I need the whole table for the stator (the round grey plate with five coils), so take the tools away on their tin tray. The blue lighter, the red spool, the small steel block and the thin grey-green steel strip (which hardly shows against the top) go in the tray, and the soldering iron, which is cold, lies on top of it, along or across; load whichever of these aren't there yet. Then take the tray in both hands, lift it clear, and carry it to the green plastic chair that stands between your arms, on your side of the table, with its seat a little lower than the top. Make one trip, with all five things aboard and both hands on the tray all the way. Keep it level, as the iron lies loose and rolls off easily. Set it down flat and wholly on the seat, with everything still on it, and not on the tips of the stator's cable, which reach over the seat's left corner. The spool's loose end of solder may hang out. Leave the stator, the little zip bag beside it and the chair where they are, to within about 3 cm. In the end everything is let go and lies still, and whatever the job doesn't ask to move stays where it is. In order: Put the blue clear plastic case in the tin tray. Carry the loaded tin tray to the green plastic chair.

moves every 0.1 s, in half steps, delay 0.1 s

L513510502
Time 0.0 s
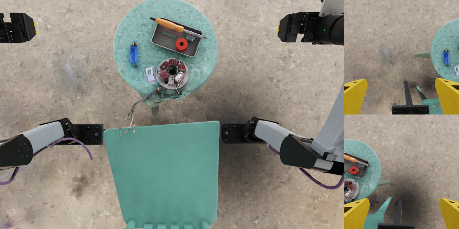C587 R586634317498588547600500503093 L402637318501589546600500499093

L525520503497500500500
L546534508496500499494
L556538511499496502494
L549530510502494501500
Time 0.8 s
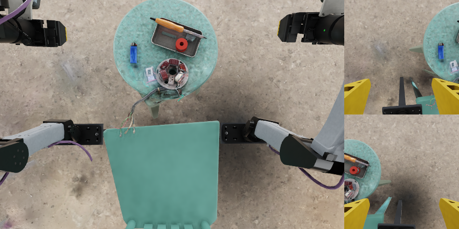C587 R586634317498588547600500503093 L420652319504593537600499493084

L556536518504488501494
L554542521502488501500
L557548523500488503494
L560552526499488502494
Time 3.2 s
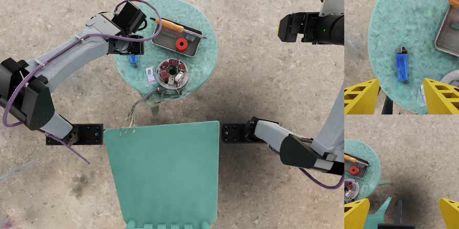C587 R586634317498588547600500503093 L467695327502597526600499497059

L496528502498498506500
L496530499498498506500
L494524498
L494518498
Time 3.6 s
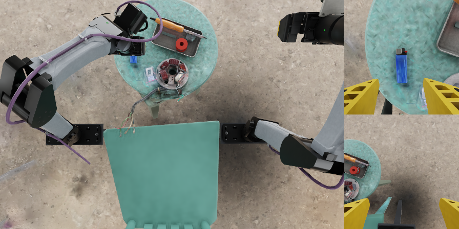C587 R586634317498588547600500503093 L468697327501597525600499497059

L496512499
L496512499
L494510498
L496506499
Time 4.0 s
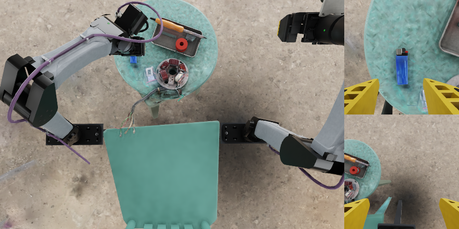C587 R586634317498588547600500503093 L467699327500597525600500498059

L496502499
hold
hold
hold
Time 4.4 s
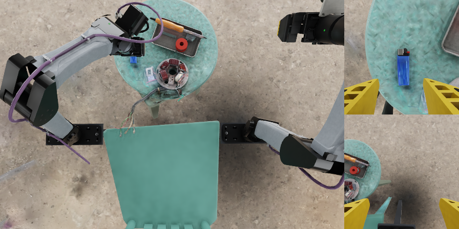C587 R586634317498588547600500503093 L467699327499597525600501498059

hold
L503516500500500500489
L505532503500500500489
L507544505500500500494
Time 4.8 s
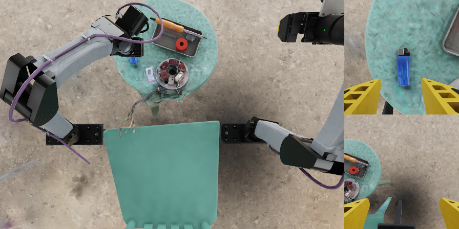C587 R586634317498588547600500503093 L467701326498597525600502498048

L507542507
L509532509
L509522511505498496500
L507516510505498496500
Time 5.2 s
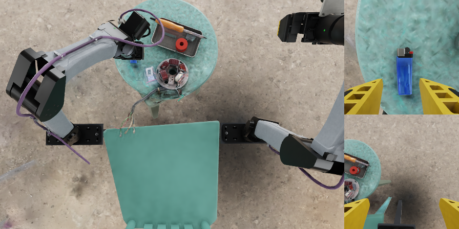C587 R586634317498588547600500503093 L467708326497597524600503498048

L506510509
L505510506
L505512506
L504516505
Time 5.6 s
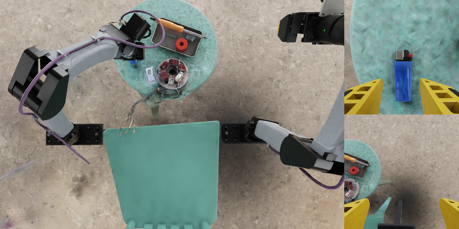C587 R586634317498588547600500503093 L467710327498597525600502499048

L504516505
L504510505
L504504505
L504500505
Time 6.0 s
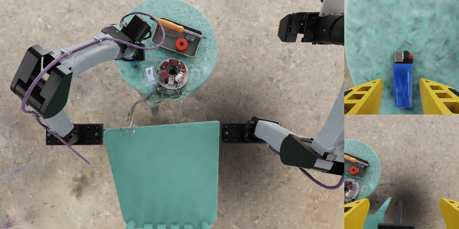C587 R586634317498588547600500503093 L467712327498597525600502499048

L502498504
L502498504
hold
hold
L502500501501500498471
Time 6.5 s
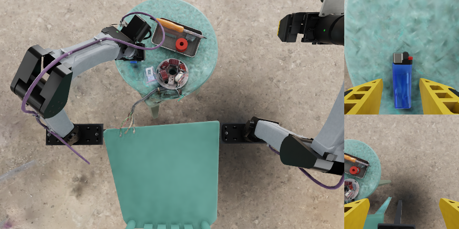C587 R586634317498588547600500503093 L468712327498597525600502499048

L502500501501500498471
L500500500500500500486
L500500500500500500495
L500500500500500500495
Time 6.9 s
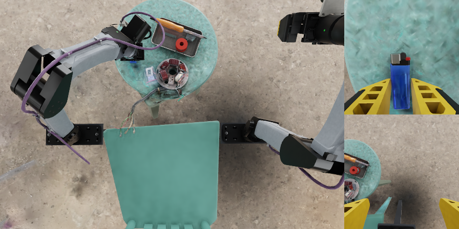C587 R586634317498588547600500503093 L468712327499597526600502499024

L500500500500500500495
L500500500500500500505
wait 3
L500482500
L500466500
L506438502500510500500
L514408508501522498500
L525404513502536497500
L531412512502548497500
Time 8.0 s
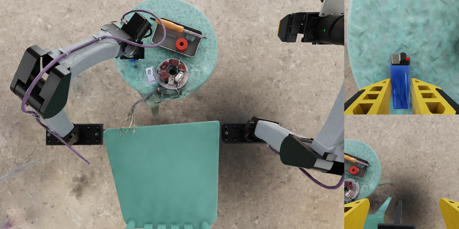C587 R586634317498588547600500503093 L469707329499596526600503494024

L533436506500556497500
L533454502497560498500
L536462501495562497500
L539468503495564497500
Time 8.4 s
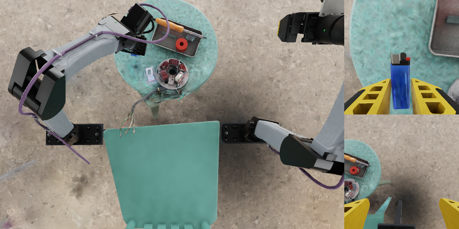C587 R586634317498588547600500503093 L473701331505596527595504470024

L541474505495564497500
L541486505494564498500
L539492501494564498500
L539492501492564497500
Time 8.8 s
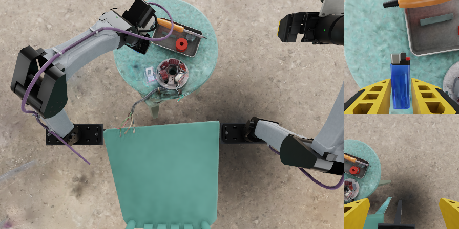C587 R586634317498588547600500503093 L479700332513596524582504442024

L540488502492566497500
L541486505493566495500
L538488505493564495500
L535488503492564497500
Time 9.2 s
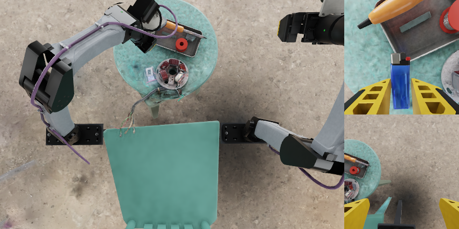C587 R586634317498588547600500503093 L484700334518596520565504424024

L533490502492564497500
L534488500492564497500
L531490498491564496500
L531488498491564496500
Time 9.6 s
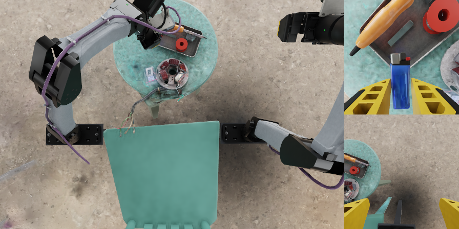C587 R586634317498588547600500503093 L489700336521597514541504409024

L530490496491562496500
L529490494491562496500
L529492494490564497500
L529494491488564496500
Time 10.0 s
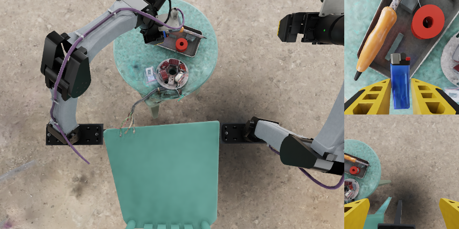C587 R586634317498588547600500503093 L494700338524597508515505401024

L525500489488560496500
L520504482487552498500
L515504479485544497500
L511504478486534495500
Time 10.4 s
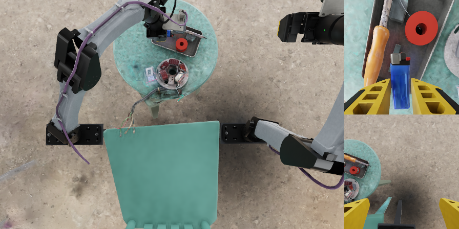C587 R586634317498588547600500503093 L497702340524597502491504400024

L507506476486526495500
L506506477486520495500
L508508481489518495500
L508502481489514495500
